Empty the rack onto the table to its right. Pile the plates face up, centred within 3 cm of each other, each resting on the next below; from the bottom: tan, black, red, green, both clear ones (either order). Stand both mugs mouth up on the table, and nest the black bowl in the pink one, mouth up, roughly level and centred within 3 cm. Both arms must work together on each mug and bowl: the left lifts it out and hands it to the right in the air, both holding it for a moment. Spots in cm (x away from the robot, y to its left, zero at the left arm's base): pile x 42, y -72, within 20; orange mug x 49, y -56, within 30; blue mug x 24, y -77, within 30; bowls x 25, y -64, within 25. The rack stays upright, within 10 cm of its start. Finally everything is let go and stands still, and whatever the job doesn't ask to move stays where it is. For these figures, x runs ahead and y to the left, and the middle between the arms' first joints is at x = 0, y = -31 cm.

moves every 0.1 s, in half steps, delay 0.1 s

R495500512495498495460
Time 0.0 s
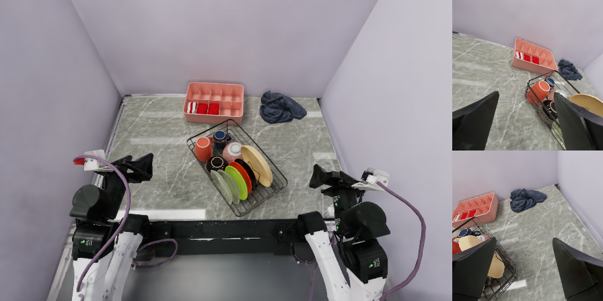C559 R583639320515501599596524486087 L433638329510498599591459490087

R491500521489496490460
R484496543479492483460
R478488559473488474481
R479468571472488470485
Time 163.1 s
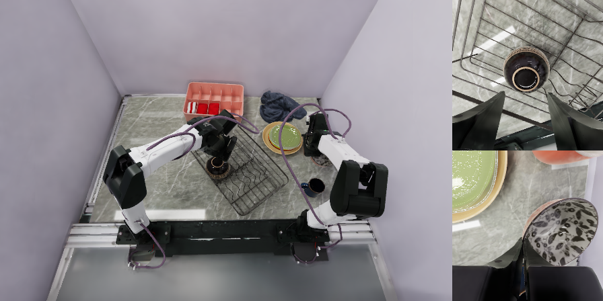C559 R598695364530587540595472489004 L494679352517592536590501456068

R503508481491502498497
R501504489
R499502494
R497502497
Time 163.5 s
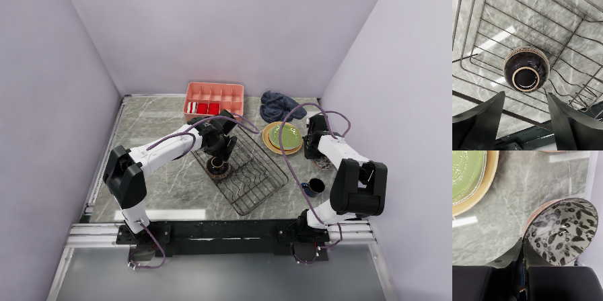C559 R599696361531588537595471489004 L494679352517592536590501456068

hold
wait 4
R499508502 L500518500
R499518502498500500497 L500534500
R499528504 L498556500
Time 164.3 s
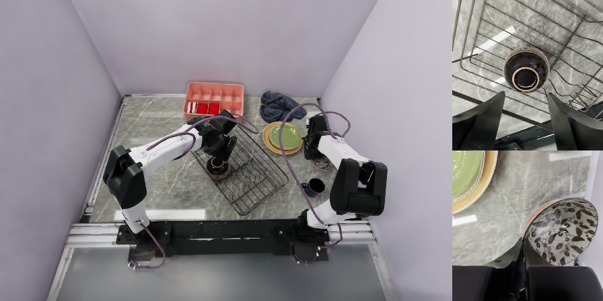C559 R599697360531588535595471490004 L495680353518592536590500456068

R499532511498500499497 L493576498
R500530515 L496574499
R500526518501500498497 L499564502
R498514517 L501540506
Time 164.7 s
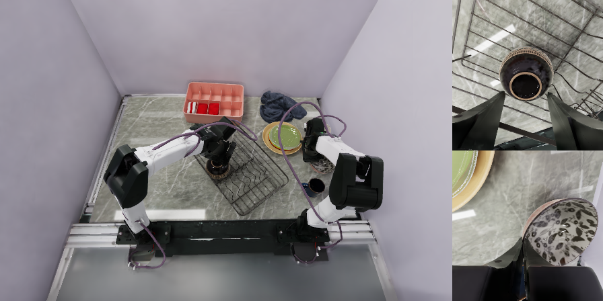C559 R599703360531590531595470491004 L494690352516592535590501456068

R498504517 L501522504
R496500516506500500517 L499512502
R495498514506500500517 L496512499
R495500512504500501515 L493514498
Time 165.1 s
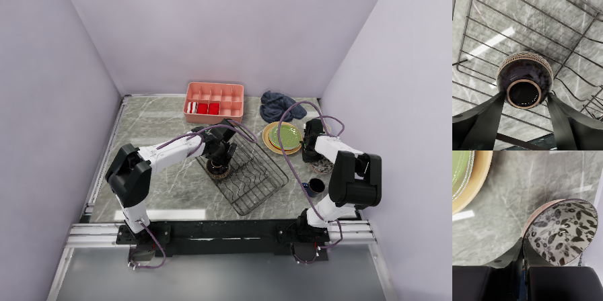C559 R600704360533589532595469490018 L495691353518591536590500456068

R494500510 L491514496
R494502508 L491512496
R493502506 L493506498
R495500505
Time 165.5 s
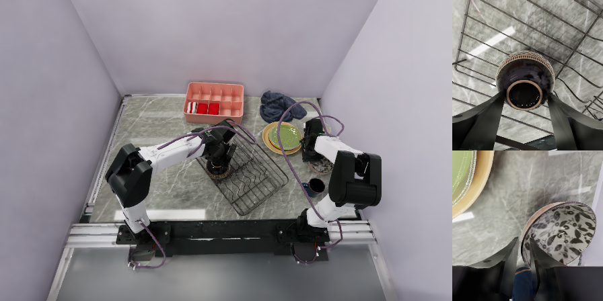C559 R600704361533589532594469490019 L495692352517592536590501456068

R489478505 L498502499500500500460
R485458506 L500500498500500498460
R466434504502500510510 L499504496500500500460
R454414505505500519510 L496516493495500503460
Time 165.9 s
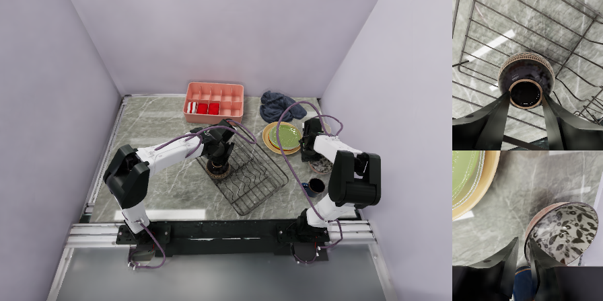C559 R598702362532589532595469492022 L495691353519591538590500456051

R454420499505502521508 L497514495495500503460
R438416491506502533500 L495492495495500503460
R421418482505500544500 L497468495
R406416478503500553500 L497430495495498495490
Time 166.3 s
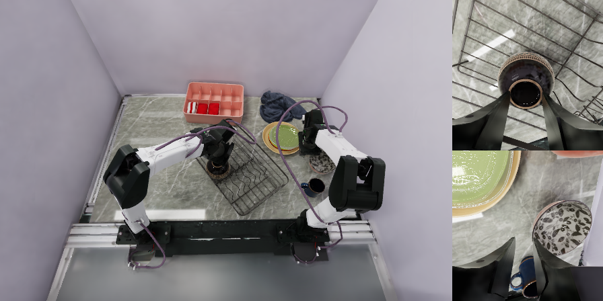C559 R591692363522591535598480491029 L495691353518591538590500456051

R398410480506500558500 L497392497493494489490
R396412479505500561500 L499366502491490473490
R393418477503498563500 L498354507490484461490
R396422479504498565500 L497356505490480451490
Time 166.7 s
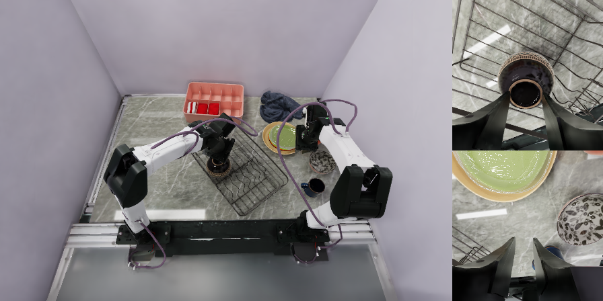C559 R578681363499592538599504491029 L495682353522592532590493458051

R394424481504498565500 L502354501492480444490
R397426482504498565500 L512356499495482437490
R398428486506498566500 L516360500496482433490
R401432490506498566500 L519372501498482433490
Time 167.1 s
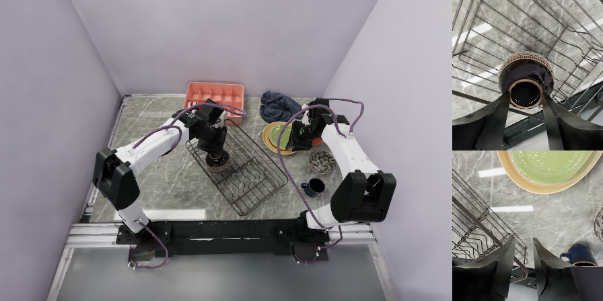C559 R566675361475589539595531491029 L492671354537589528591472469051

R403436493508498566500 L521382503497484431490
R406446497509496568500 L523402502499486430490
R410456496509496568500 L523418502499488428490
R414460493507496568500 L524434504501488428490
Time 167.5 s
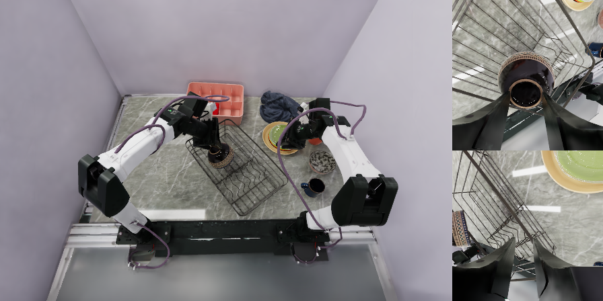C559 R554670361452578541583556491029 L491665354554580527584450481051

R414454495509494568500 L525436508504488425490
R414438495511494567500 L528434512508490424490
R416426494513494569500 L529428516511490421490
R417414490513494569500 L531416517513492420490
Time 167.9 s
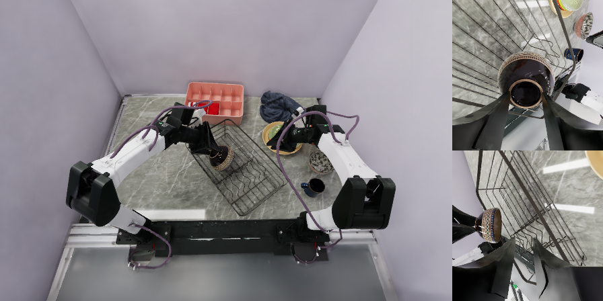C559 R544668361433562541564576490029 L490671352568568528571430495051

R420406487511492569500 L529408517515492420490
R421394482511492569500 L529398517518492421490
R427390481512492565500 L527392518518492423490
R446406483511492551500 L525388517521496437490
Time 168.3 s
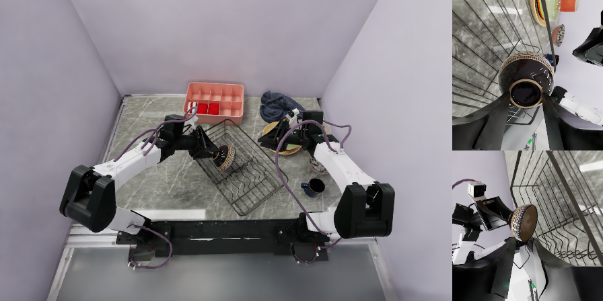C559 R533661360419540543540591491029 L491673353580550533551414505051

R456408482511492545500 L520384516522498441490
R465416484510492539500 L518384514524500447490
R468426477509492535500 L513394509521500452490
R471432476510492531500 L510400506520500456490
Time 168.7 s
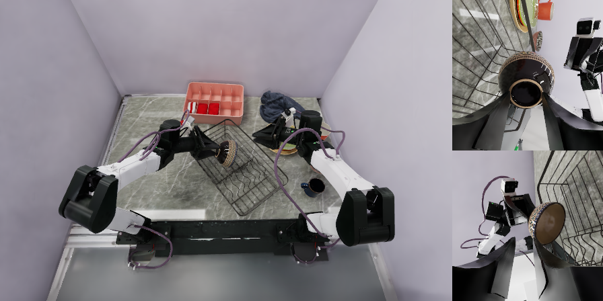C559 R527652359413524543524597493029 L493670354586534538534406507051

R480442478510492524500 L510406506520502464490
R484448479509492520500 L508410506518500465490
R489454480508494516500 L506414507518500465490
R488458478508494515500 L505420505516500465490
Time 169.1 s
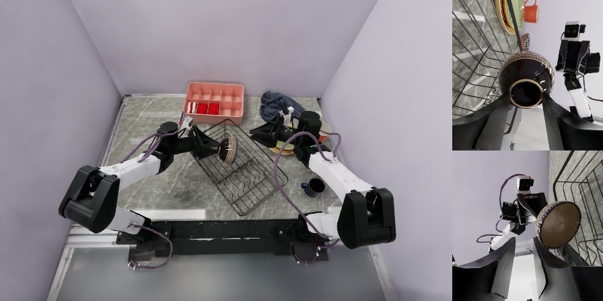C559 R524647359411516543515599494029 L494666355588525540524403508051

R488462476508494515500 L503424505516500465490
R488462478507494513500 L503424505516500465490
R493470481507494511500 L503424505514498466490
R498474484508496506500 L503422505516498465490
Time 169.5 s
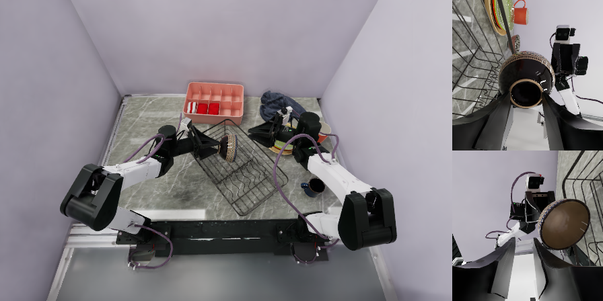C559 R522644357410511542510599495029 L494665355589517542514401510051

R500480485507496504500 L503424505517498471490
R500484485507496502500 L503428505519500477490
R500486485507496502500 L501434506518500481490
R500486485507496502500 L501438506519500485490
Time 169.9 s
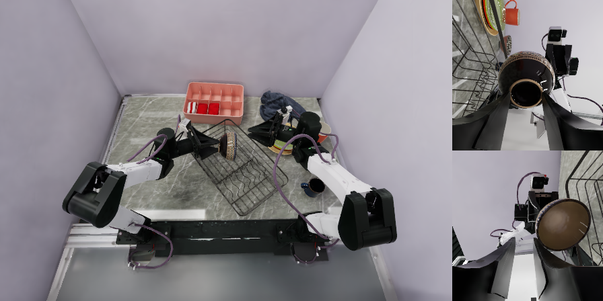C559 R522643357410510542509600495029 L494663355590511543507401510051

R500488485505496503500 L503442503517500485490
R500490490 L501446504516500488490
R500496494 L501450504516500490490
L501458504515502492490
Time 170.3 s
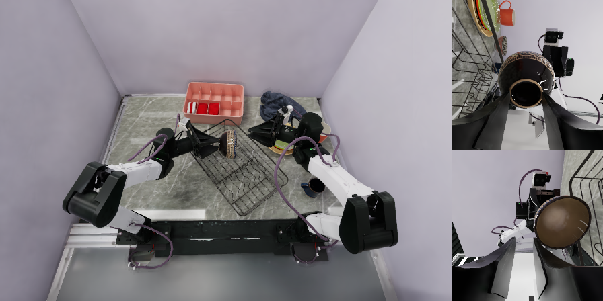C559 R522641356409508541507600498029 L494660355590507544504400508051

L500464502513502493490
L502470501509502496490
L500474502507500496490
L500482502
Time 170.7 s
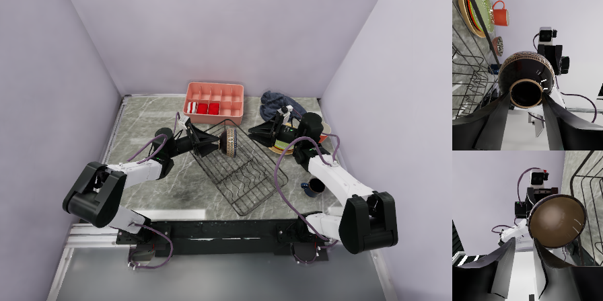C559 R522641355409507540507600498029 L494657355590503543502400505051

L500486502
L500492500
hold
hold
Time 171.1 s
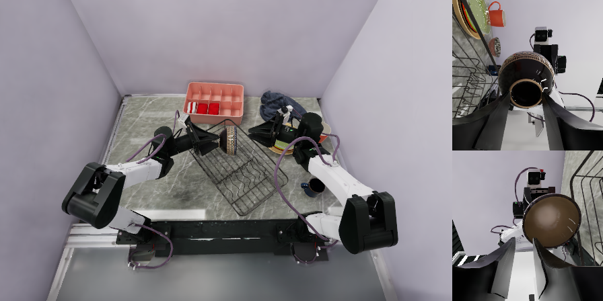C559 R522641355409508540507600498029 L494655355590502543501400502051

L500504500
L500506502
L500506502
L500506502
L500506502
L500506502
L500506502
L500506502
L500506502
R484498500500500500522 L500504500
R468496498500500498522 L500504500
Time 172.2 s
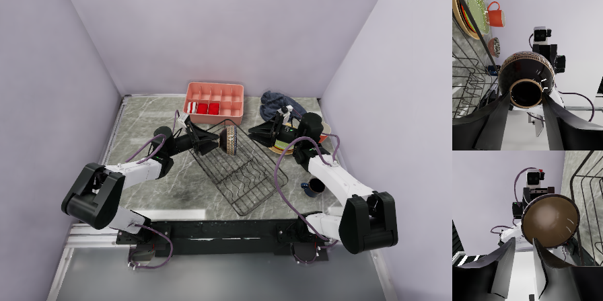C559 R522641355409508540507600498035 L494655355590501543500400502051

R454494497500498498516 L500504500
R450492498 L500506500
R458488506 L500504500
R464488513 L500504500
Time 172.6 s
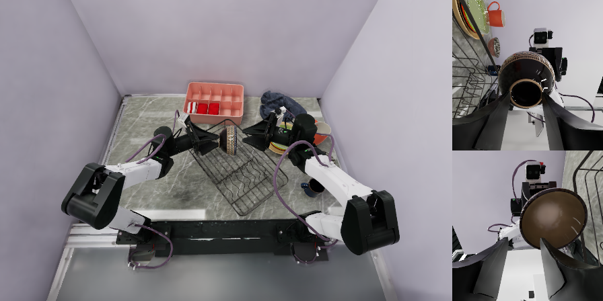C559 R515642352408509537508600498050 L494655355590501543500400502051

R469486518 L500504500
R471484517
R477482516
R479480516504504501500
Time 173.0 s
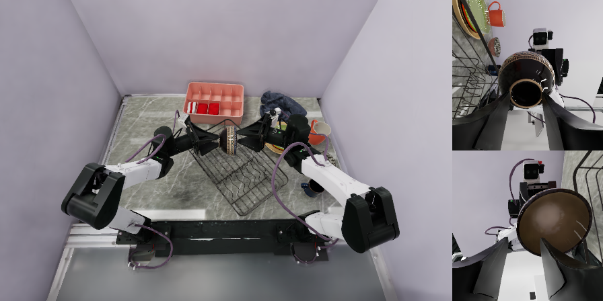C559 R512643353408510538509599496050 L494655355590502543501400503051

R477478516505502503500
R475478515507502502500
R477478514507502502500
R483474513509502502500
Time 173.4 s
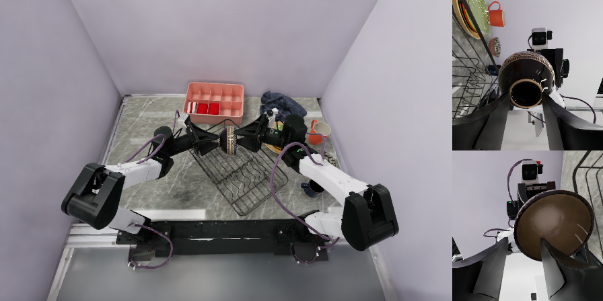C559 R509644353408511538510599494050 L494655355590502543501400503051

R487470514509502504500
R491470515509502504500
R491472513509502504500
R491474513507502504500
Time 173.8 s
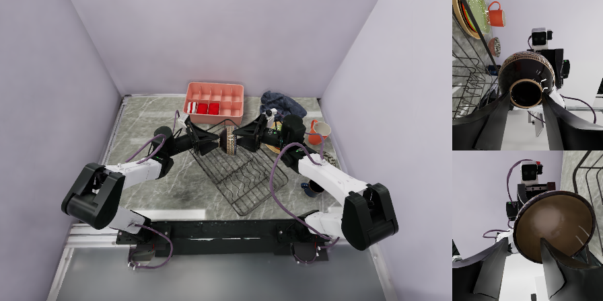C559 R509644353408511538510599495050 L494655355590502543501400503051

R491472513507502504500
R492476510507500502460
R496482507507500502460
R499492502502500501460
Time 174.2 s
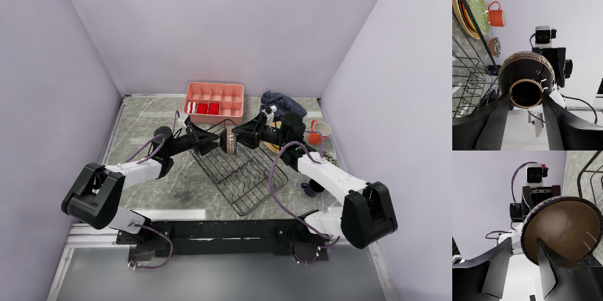C559 R508641354408509539508600498012 L494655355590502543500400503051

R500500500500500500487
R500498498502500500493 L500504500
R500496498502500500494
R500496498502500500494 L500504500
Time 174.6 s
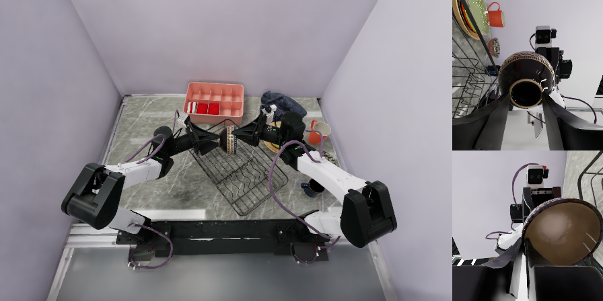C559 R508641355408509539509600498007 L494655356590502544500400503051

R500496498
R500496498
R500496498
R500496498
R500496498
R500496498
R500496498
R500496498
R501496498
R501496498
R501496498
R501496498
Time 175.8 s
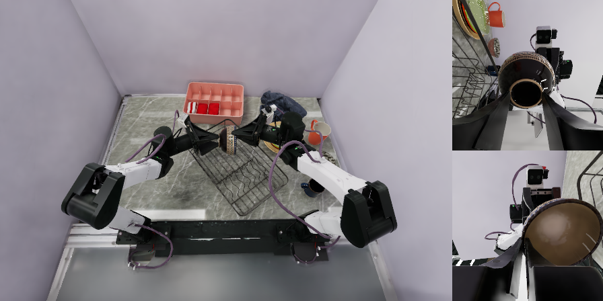C559 R508641355409509540509600498006 L494655356590502544500400503051

R500496498
R500496498
hold
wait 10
L500502500500500502522
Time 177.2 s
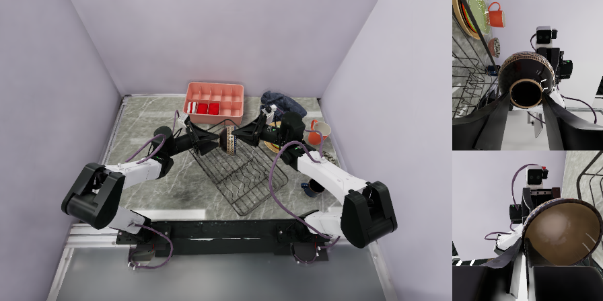C559 R508641355409510540509600498006 L494655356590502544500400503051

L500502500500500502522
L500502500500500502521
hold
L500500500493500498500
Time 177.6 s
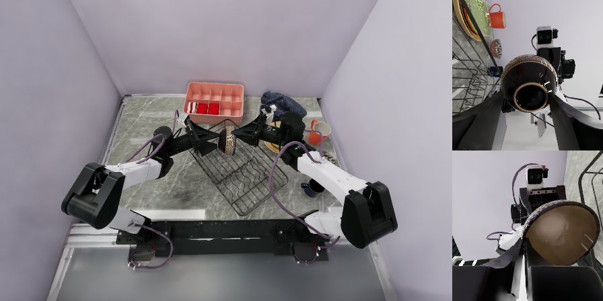C559 R508641355409509540508600496005 L494655356590502544502400500071

L500498500493500498500
L500498500493500498500
L500498500493500498500
L500500500495500497500
L479500499
L456500499
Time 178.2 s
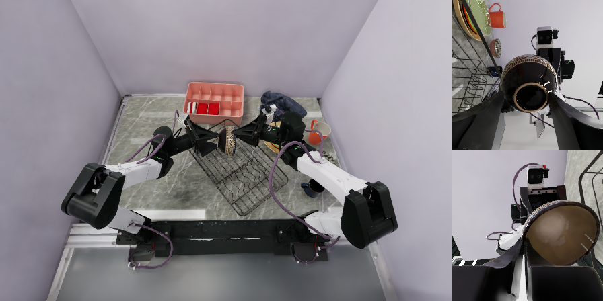C559 R508641355409509540509600497005 L494655356590502544501400502071

R525502502 L448506497503502514500
R548502502 L445510493509504527500
R567514506502502485496 L459516483515510542500
R578532507502504468496 L469514483520512549500
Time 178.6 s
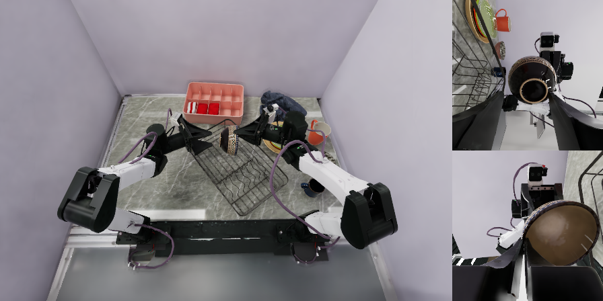C559 R513639356409508541509600500005 L486656357589508545508400502071

R575554504499502455496 L472520486520514555500
R573564502497502447496 L468530485516512558500
R576572500494502442496 L461534483515514558500
R579578493491502440496 L456534482513514559500
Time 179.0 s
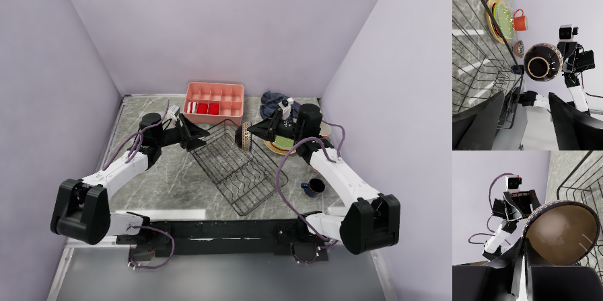C559 R524642359414523546529596506005 L483656358587525543531405492071

R584578489489502439496 L448530480511514559500
R588580490486504437496 L443524479509512562500
R594580489484504436496 L433518478505514563500
R598582488480504437496 L424516476501514562500
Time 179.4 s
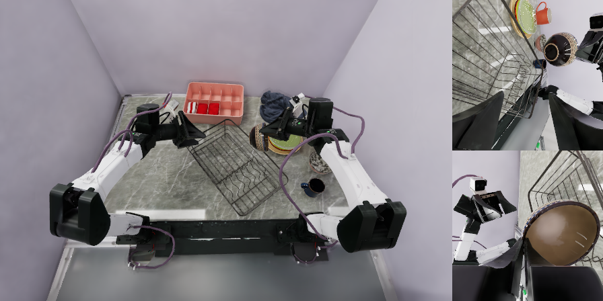C559 R536645361425543551554584508005 L476655358580544541554417484071

R601580485478502437496 L415518474497514563514
R604576480477502440496 L410528471493512562514
R579564476476500454496 L431534470489510548510
R578562472477500456496 L430530468489510546500
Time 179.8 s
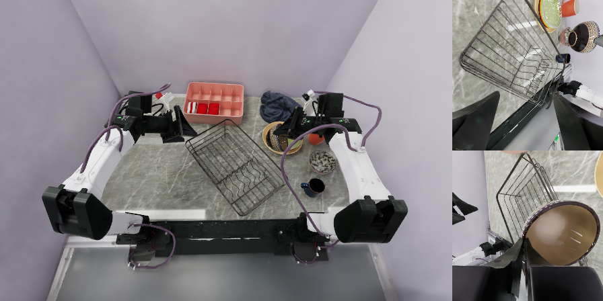C559 R551650362442561553575566505005 L466653357568562539572433481085

R582564471475500457496 L425524471489510548500
R572558476476502463496 L435514477494508541500
R580562480478502460496 L431510478494508543500
R581568478477502458496 L428512475492508543500
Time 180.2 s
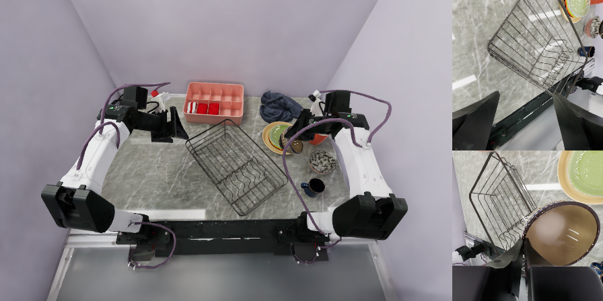C559 R560654362454572553585552503005 L457654355556574536582447481085

R575564479478502462496 L433510480493506539500
R580570480480502460496 L440512482494506532500
R582574482480502460496 L450514480493506529500
R580576480480502462496 L459510483494506524500
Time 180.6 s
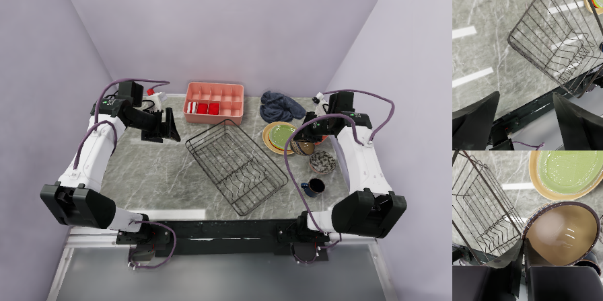C559 R571659362469579553593536501005 L450654354545583534589459480085

R583590479478502460496 L470508487496504517500
R583602479476502461496 L479506489497504511500
R583604479478502460496 L485506489498504507500
R582602482478502462496 L487504491497504505500
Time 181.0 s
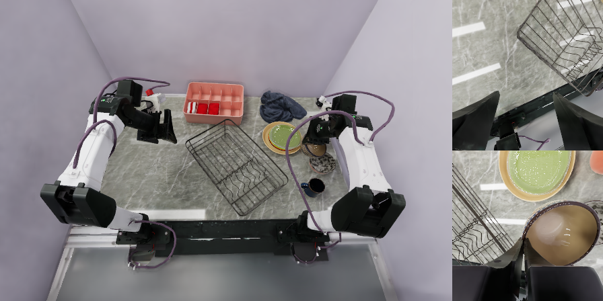C559 R582666362484584552598519499005 L447654353541585533591464480085

R576594483481502466496 L490504492
R566584484482502469496 L490504494
R558578484483502473496 L493502496
R547570480484502477496 L495502497
